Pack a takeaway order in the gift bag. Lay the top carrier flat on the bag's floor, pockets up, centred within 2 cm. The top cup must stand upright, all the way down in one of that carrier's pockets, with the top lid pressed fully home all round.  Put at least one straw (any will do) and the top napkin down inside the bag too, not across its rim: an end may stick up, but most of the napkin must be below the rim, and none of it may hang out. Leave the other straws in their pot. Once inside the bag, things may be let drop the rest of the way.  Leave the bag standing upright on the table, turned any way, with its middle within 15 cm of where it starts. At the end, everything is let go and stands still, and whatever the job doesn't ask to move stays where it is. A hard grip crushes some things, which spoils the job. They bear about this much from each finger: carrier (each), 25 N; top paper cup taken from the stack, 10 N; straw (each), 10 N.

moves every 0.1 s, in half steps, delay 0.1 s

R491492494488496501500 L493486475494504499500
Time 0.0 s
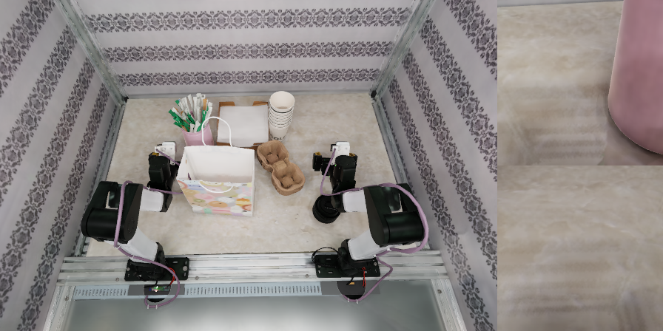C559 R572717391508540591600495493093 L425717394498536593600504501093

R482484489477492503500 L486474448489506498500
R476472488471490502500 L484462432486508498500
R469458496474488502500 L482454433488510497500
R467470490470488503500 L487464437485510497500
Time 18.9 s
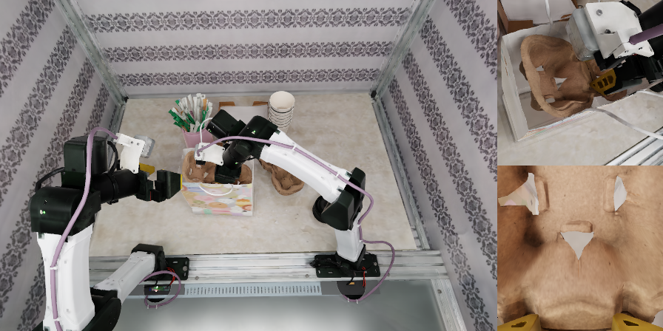C559 R474679352456590505506497600033 L448644333553564555584465459093

R499540506488498491500
R500532503490498493500
R501528502491498494500
R501528502492498493500
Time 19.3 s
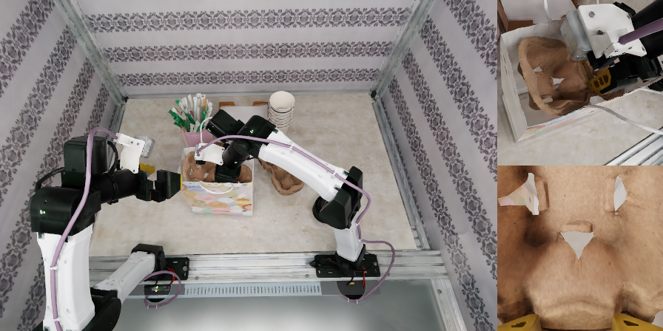C559 R474681352457590504506498600033 L448644333553564555584465459093

R501530502492498493500
R501528502492500493500
R502520499494500495500
R502508499
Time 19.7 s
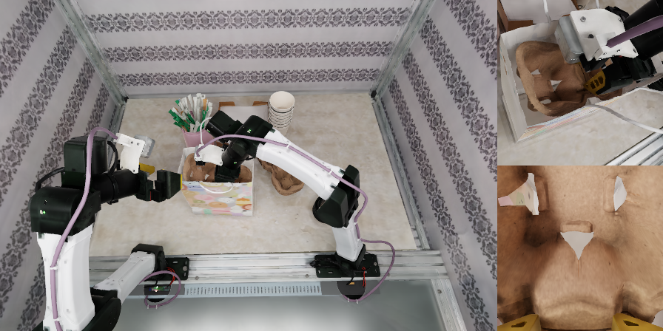C559 R474684353459591501505501600033 L448644333553564555584465459093

hold
hold
hold
hold
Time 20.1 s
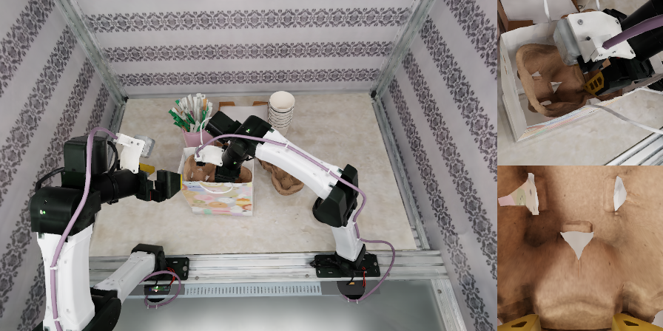C559 R474685352460592500505502600033 L448644333553564555584465459093

hold
R500500500500500500514
R500500500500500500507
hold
hold
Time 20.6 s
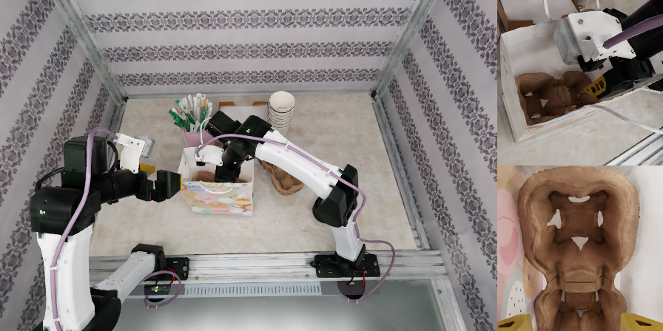C559 R474684352460592500505502600042 L448644333553564555584465459093

hold
hold
hold
hold
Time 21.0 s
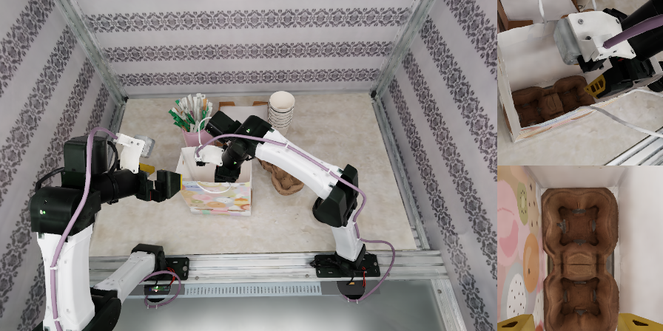C559 R474684352460592500505502600041 L448644333553564555584465459093

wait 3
R508466491497496500500
R517432479493492498500
R516398488497496512500
R524392495500500523500
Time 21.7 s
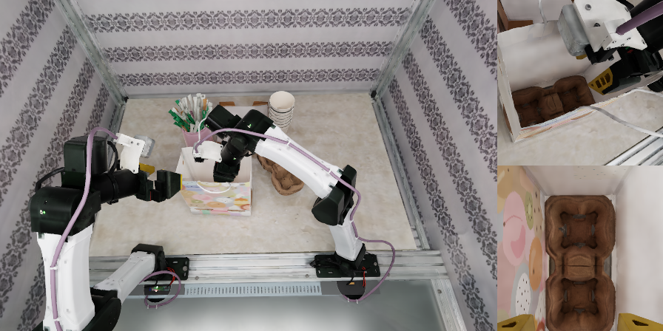C559 R473677353457590500504501600041 L448644333553564555584465459093

R547416502498516524500
R563420510501530524500
R574414509505542526500
R572404513510548530500
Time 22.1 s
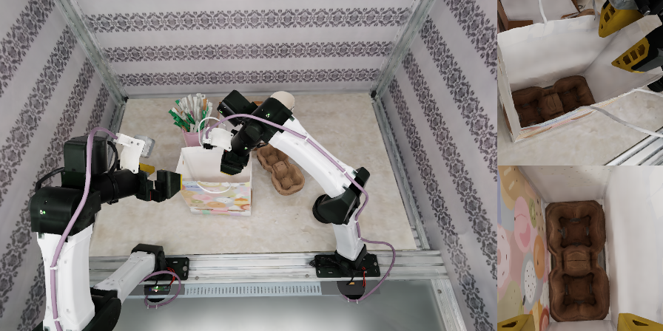C559 R479669354452588501509504600041 L448644333553564555584465459093

R572426508512550529500
R573450507512550526500
R575478496511546522500
R571488491515544519500
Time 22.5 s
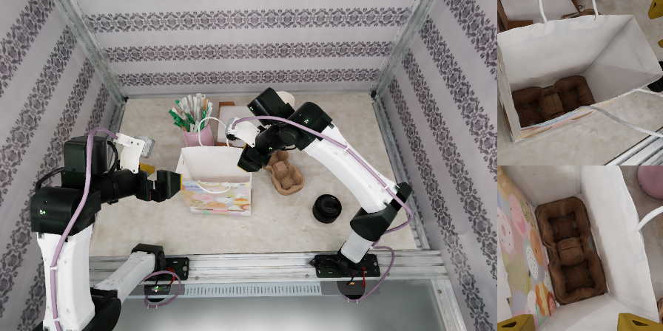C559 R494660352445582515531504595041 L448644333553564555584465459093

R555488493516536518500
R551496491515532516500
R550506487514530515500
R559520478514530512500
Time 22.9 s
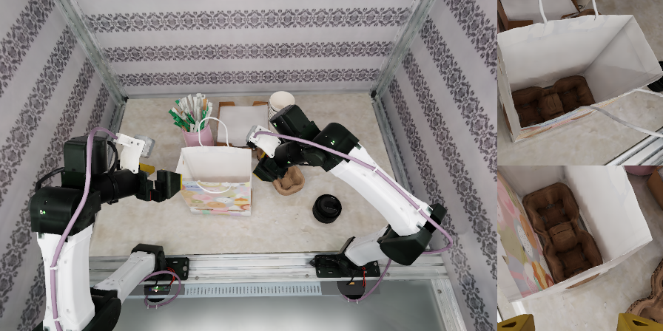C559 R504662348445580524544504589041 L448644333553564555584465459093

R543506487514524512500
R545506493515526513540
R545514493515526513540
R559534485513528510526
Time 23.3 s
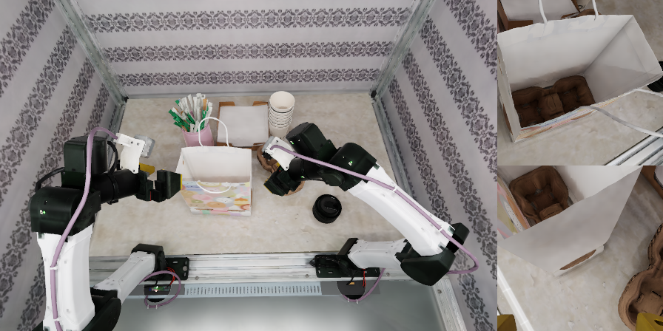C559 R513667343447579531553503585069 L448644333553564555584465459093

R542516493513522510506
R542514503514524512500
R544524509514526512500
R559542505513528510500
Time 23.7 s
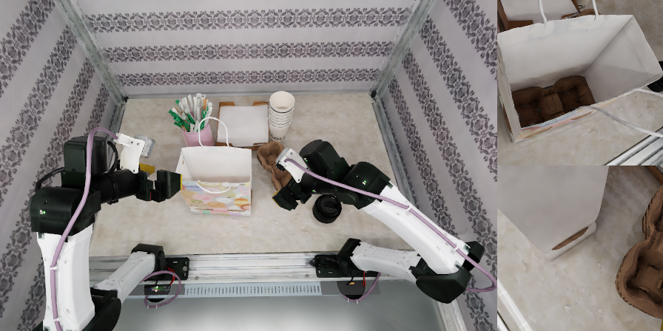C559 R521674339449578536559502580085 L448644333553564555584465459093

R567542509516530511500
R567540515516530511500
R563542517516530511500
R539526518514522509500
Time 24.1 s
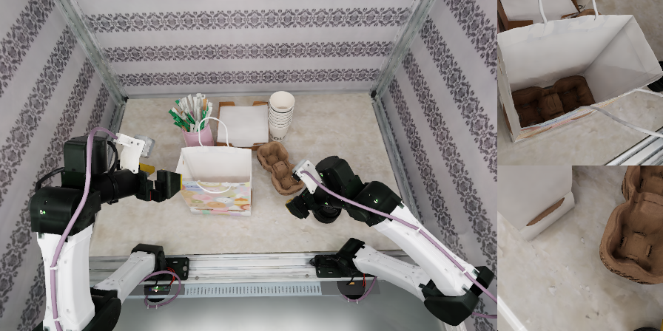C559 R533683337453577543569502573085 L448644333553564555584465459093

R538528517514520509500
R543532517514520509500
R558548516514524509500
R560548512516524508500
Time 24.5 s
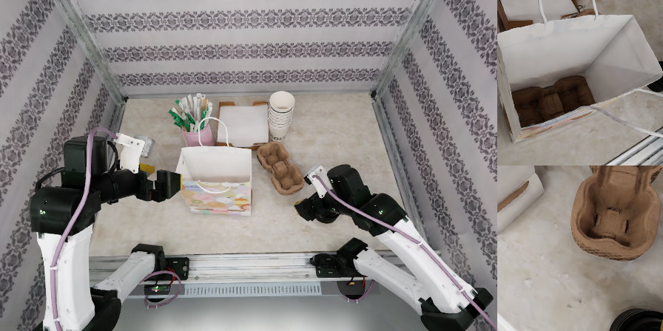C559 R541691338458576549578502563085 L448644333553564555584465459093

R555546513516520508500
R552544516515520506500
R537532515514512505500
R527526512515508503500
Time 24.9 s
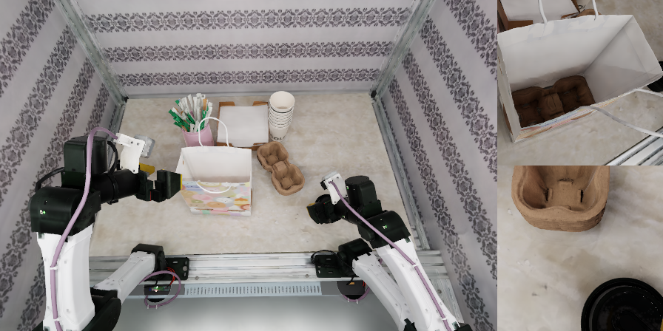C559 R553700339466575557587503549085 L448644333553564555584465459093

R522520513516506505500
R525522513515508503500
R521518514514506502500
R514512515516504501500
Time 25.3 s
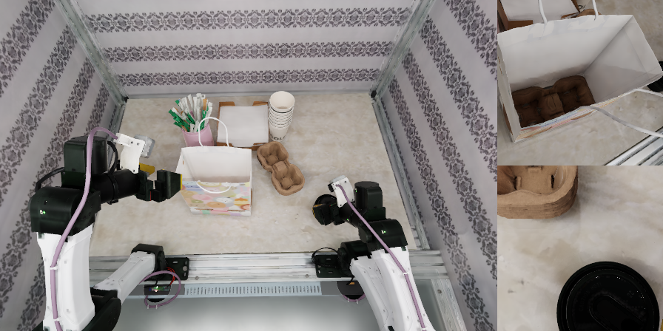C559 R559705339469574560591503542085 L448644333553564555584465459093

R511508514516502501500
R511508514516502501500
R511506514516502501500
R509508516514502499500
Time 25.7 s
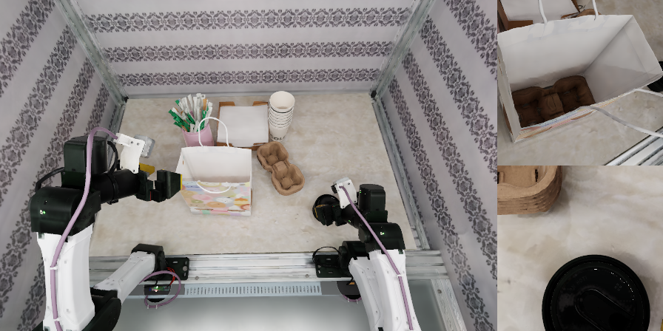C559 R561707339471573562592504538085 L448644333553564555584465459093

R508506514514502499500
R507504515513500500500
R505500514514500499500
R501498514514498499500
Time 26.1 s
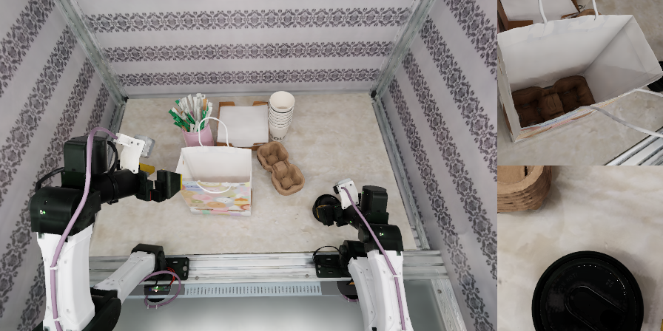C559 R563708339473573563593504536085 L448644333553564555584465459093

R497500512512496499500
R497498512512498499500
R500498513512498499500
R500498510512500499500
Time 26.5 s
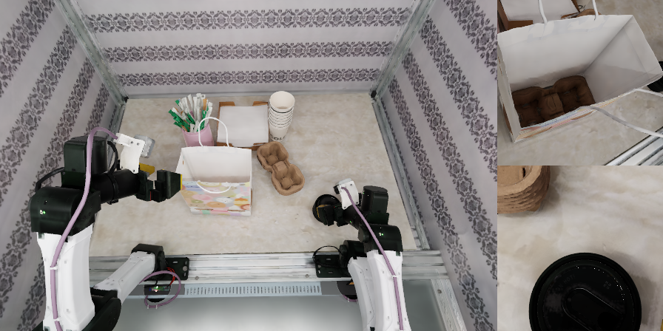C559 R563709340473572564593503536085 L448644333553564555584465459093

R500496510507500500500
R499496506
hold
hold
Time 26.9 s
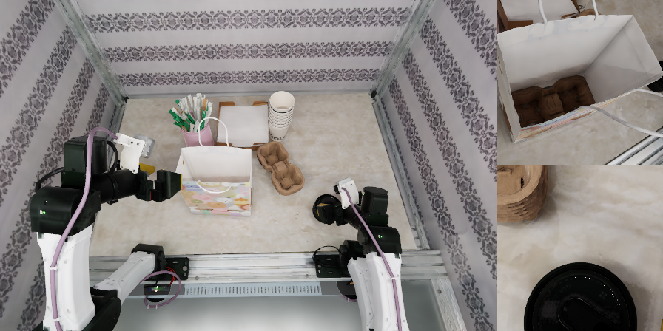C559 R563708341473569567593501537085 L448644333553564555584465459093

hold
hold
R498520507
R498534514
R496542518
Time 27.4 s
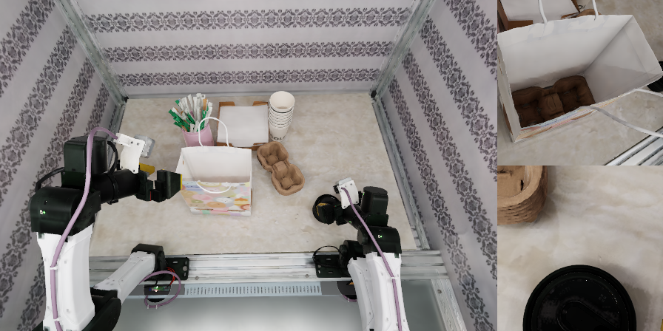C559 R563709342472569567593501538085 L448644333553564555584465459093

R502538516
R504526515
R506520511503506500500
R506514508502506499500
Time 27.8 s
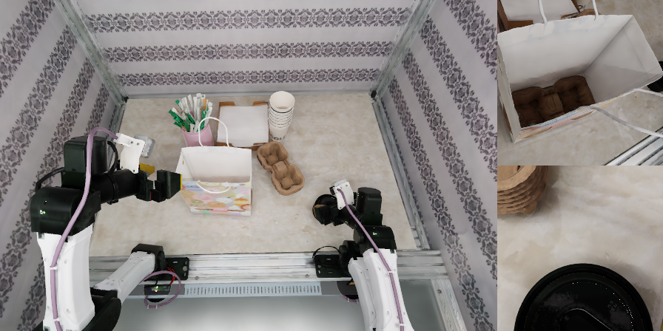C559 R562715343471570566592502539085 L448644333553564555584465459093

R505514506
R506516505
R507520502
R507520502
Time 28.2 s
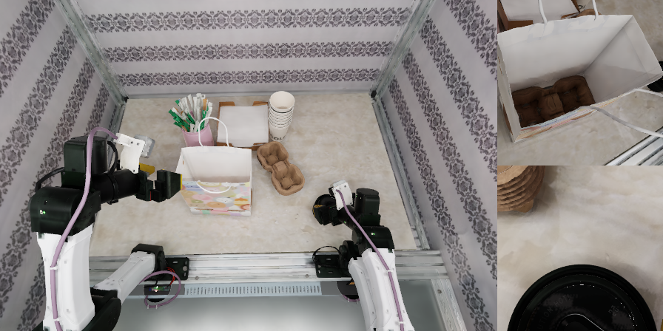C559 R562718344471569566592502539085 L448644333553564555584465459093

R507510502
R508502504502506499500
R506498505503506500500
R507498502502506499500
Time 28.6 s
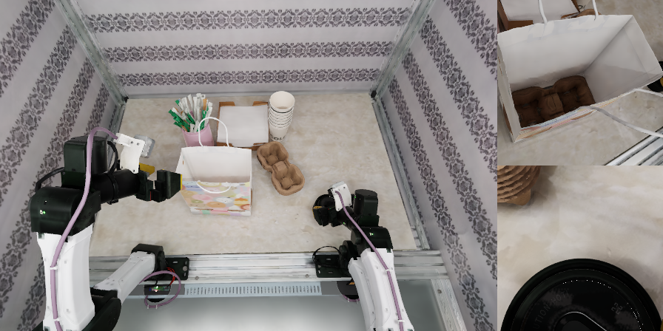C559 R562720344471570566592502539085 L448644333553564555584465459093

R507500502
R506500501
R506502501
hold
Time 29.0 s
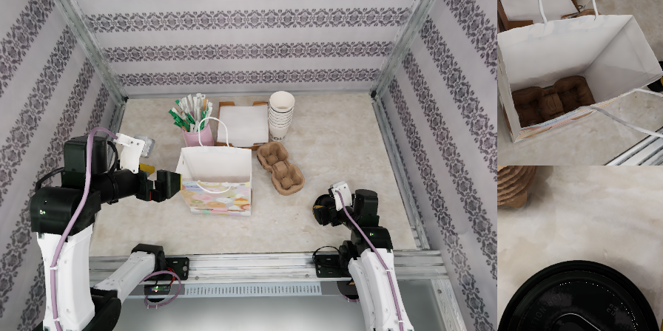C559 R562719344472569566593501538085 L448644333553564555584465459093

hold
hold
hold
hold
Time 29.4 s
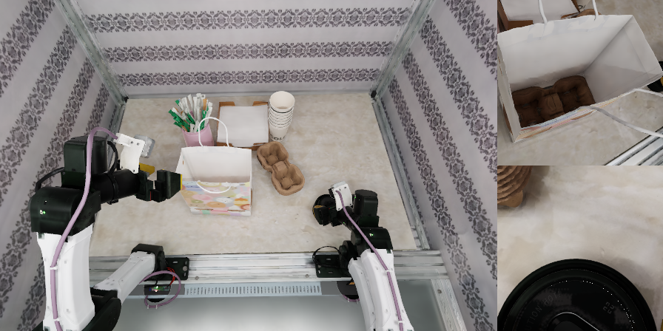C559 R563720344473570567593501536085 L448644333553564555584465459093

hold
R500500500500498500495
R500498500500498500495
R498498501501498502492
R497498500501498502492
R497498500501498502492
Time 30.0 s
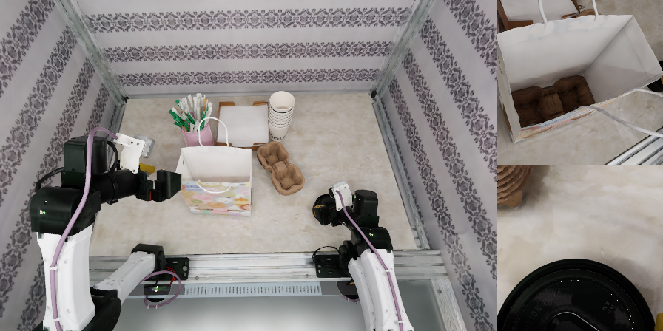C559 R563720344473570567593501536077 L448644333553564555584465459093

R497500500501498502492
R497500500500498500492
R497500500500498500494
R497500500500498500495
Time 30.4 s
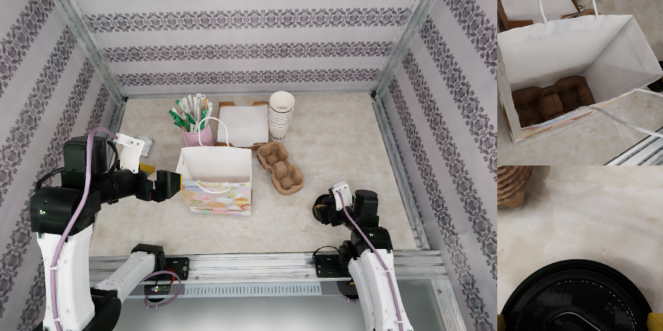C559 R562720344473569567593502537070 L448644333553564555584465459093

R497500500500498500495
R499500498500498500506
hold
hold
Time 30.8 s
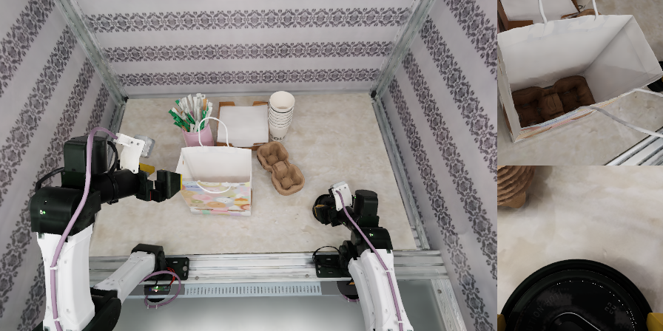C559 R562720344472569567593502537069 L448644333553564555584465459093

hold
hold
R502480499
R502460499497502500500
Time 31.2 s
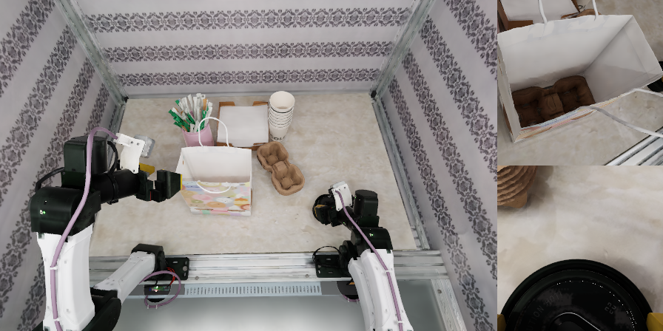C559 R562720344472569567593501538069 L448644333553564555584465459093

R499434508500504500500
R497414522
R490412546499506498500
R483416563494508499500
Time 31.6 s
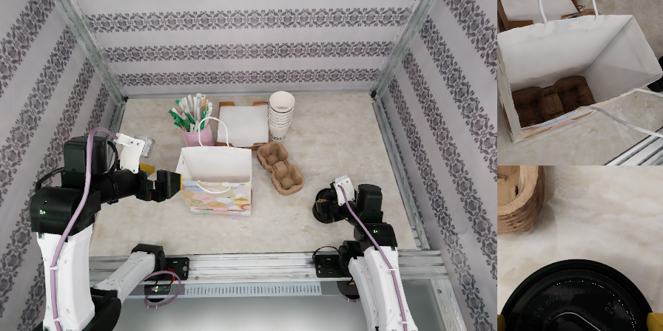C559 R561710347471567568592500539069 L448644333553564555584465459093

R475412582497508500500
R475402599503512500500
R471398607507514500500
R465398609508514501500
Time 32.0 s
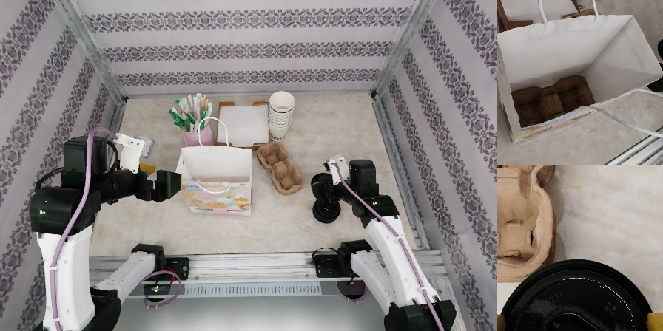C559 R556699357470572563591502541069 L448644333553564555584465459093

R460404609507514500500
R457408608506514501500
R453410606506512501500
R450414603503512500500
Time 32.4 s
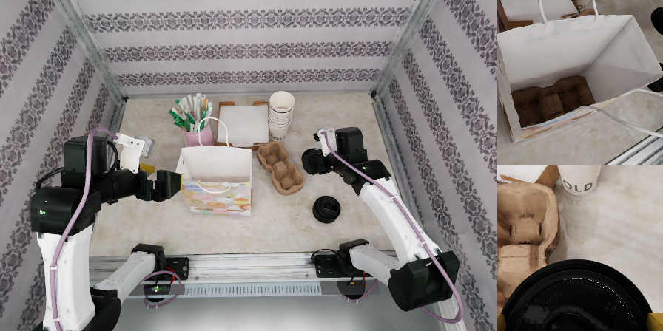C559 R547686374470571564591502541069 L448644333553564555584465459093

R455430590502512499500
R460448576499512498500
R468462564496510498500
R471476567493510498500
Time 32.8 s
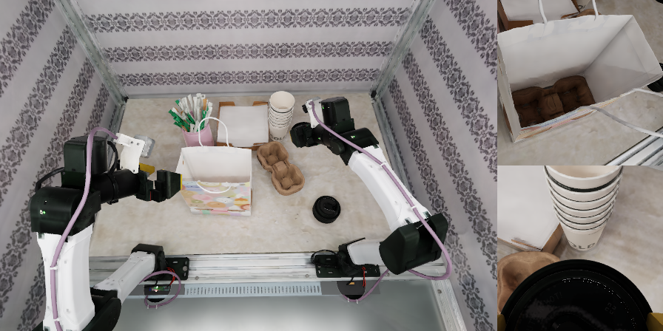C559 R539674389470568566592501540069 L448644333553564555584465459093

R470482573495510496500
R471492570495508496500
R480498546495508496500
R485502539496508498500
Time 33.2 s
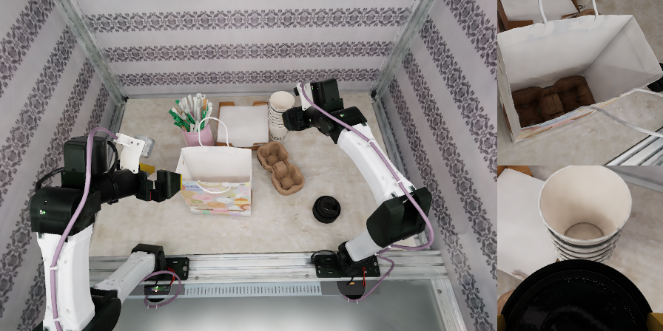C559 R534671401470569566592501539069 L448644333553564555584465459093

R487504535496508498500
R484504542496508498500
R486506538496508498500
R489506531496508498500
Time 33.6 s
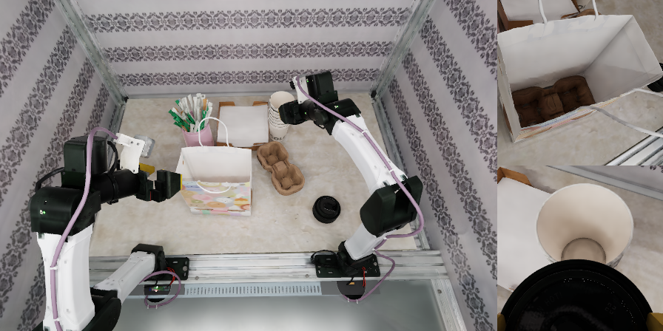C559 R531671407471569566592502539069 L448644333553564555584465459093

R491506524496508498500
R490504523498508497500
R491506522498508497500
R490508523496506498500
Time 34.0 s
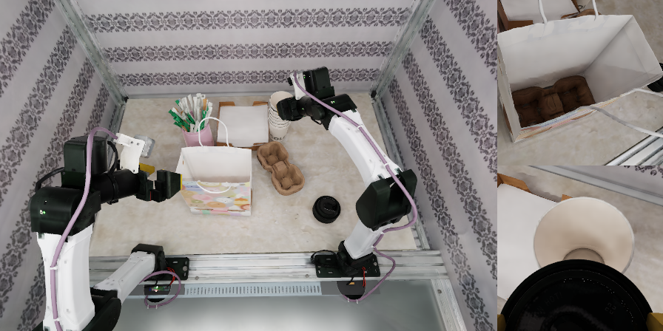C559 R530671410471569566592502539069 L448644333553564555584465459093

R491508522496506498500
R493506518496506498500
R496506511496506498500
R496506508496506498500
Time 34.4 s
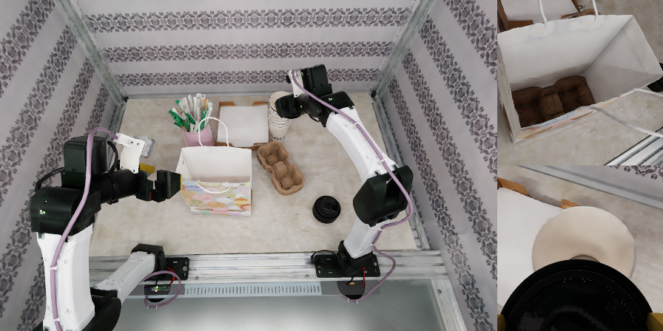C559 R529671412471569566592501539069 L448644333553564555584465459093

R498506507496506498500
R498506507496506498500
R498506507496506498500
R496506505496506498500
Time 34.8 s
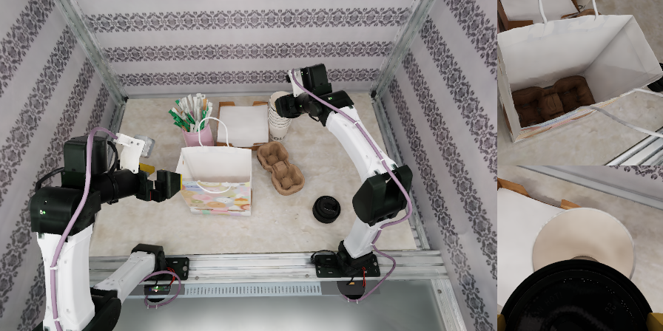C559 R529671413471569566592502539069 L448644333553564555584465459093

R498506501498506497500
R500504500
hold
hold
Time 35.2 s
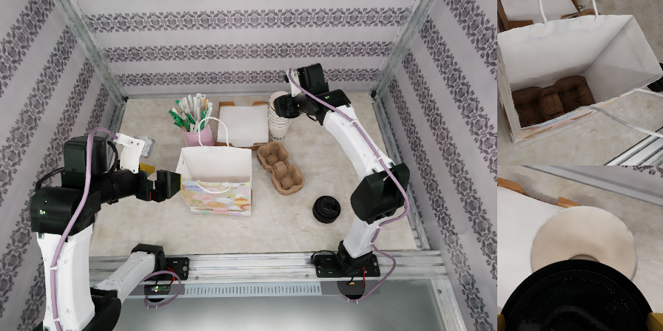C559 R529672413474570566593501536069 L448644333553564555584465459093

hold
hold
hold
R493504523
R485510547498498501500
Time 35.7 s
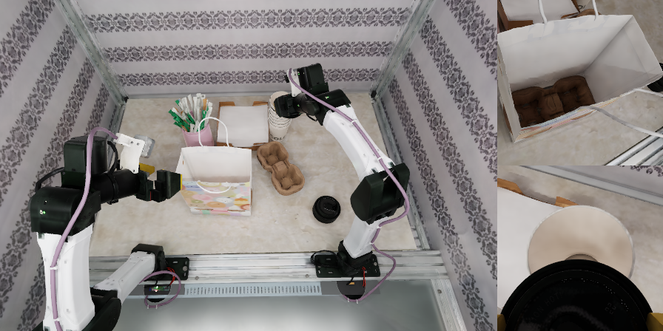C559 R529672413474570566593501536069 L448644333553564555584465459093

R480514560
R486516554
R489514538
R494506522
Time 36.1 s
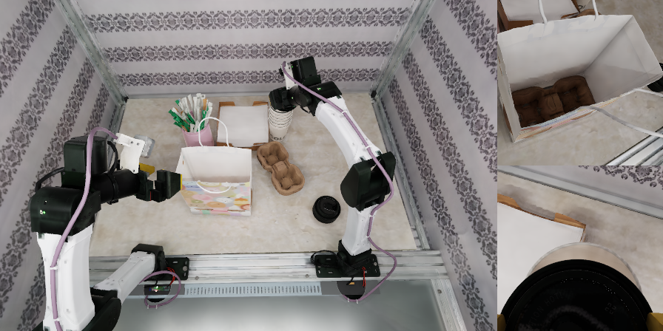C559 R525674423474570566593501536069 L448644333553564555584465459093

R495504519501498502500
R495508516
R495510519
R496508521
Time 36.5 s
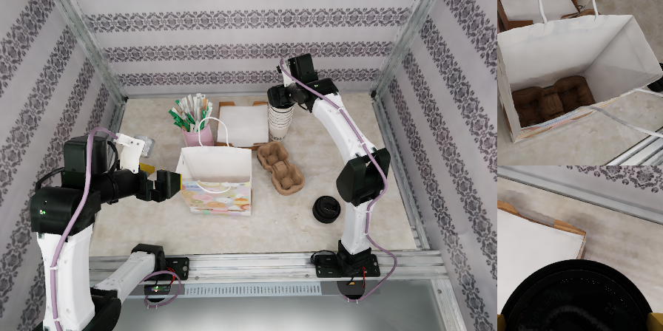C559 R524674425474570566593501536069 L448644333553564555584465459093

R498510514
R500512507
R501516502
R501520502
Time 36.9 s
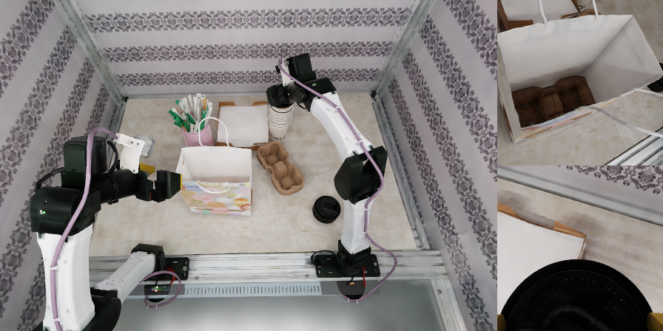C559 R523675427474570566593501536069 L448644333553564555584465459093

R501518502
R501504502
hold
hold
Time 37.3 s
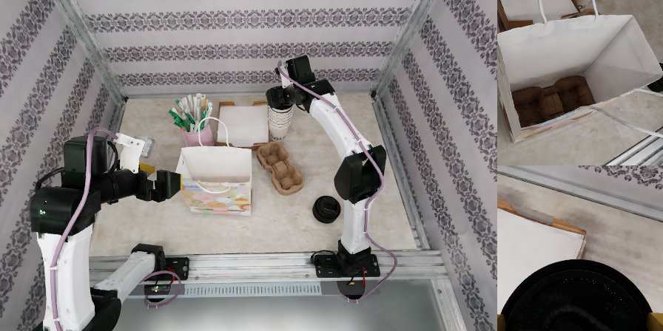C559 R523678427474571565593501536069 L448644333553564555584465459093

hold
hold
hold
R505498494
